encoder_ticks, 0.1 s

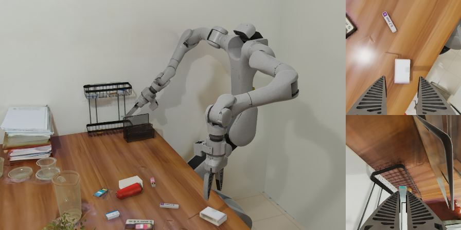R joints 34 -88 -167 -113 -74 -12 39, 518 -505 114, 63 -29 -72, 41 91 -1, 15. L joints 59 87 38 -97 -7 38 -73, 406 523 124, 1 -2 -100, -87 -50 0, 81. Camera 1005 1686 932, -32 -88 -34, -94 34 0
2437,1052,153,757,1209,1916,2497,15,2724,3033,2485,939,1972,2485,1217,81

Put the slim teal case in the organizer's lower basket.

2479,1045,98,886,1169,1973,2302,11,2745,3007,2502,963,1986,2463,1257,81
